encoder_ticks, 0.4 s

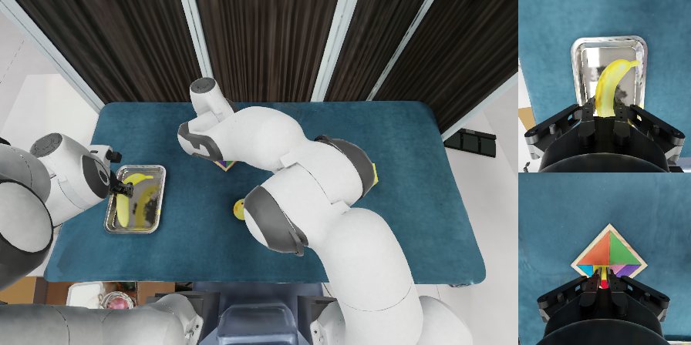R joints 34 50 1 -84 -1 134 73, 586 160 28, 0 0 -100, -99 -12 0, 10. L joints 2 6 27 -153 -8 158 -9, 367 460 78, 1 0 -100, 0 -100 0, 31. Camera 104 -11 869, 41 2 -91, 4 -100 -1
2441,2615,2054,1091,2042,3569,2883,10,2068,2115,2354,312,1957,3847,1943,31

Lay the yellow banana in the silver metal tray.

2441,2621,2055,1094,2042,3573,2883,11,2077,2175,2350,361,1895,3843,1886,0
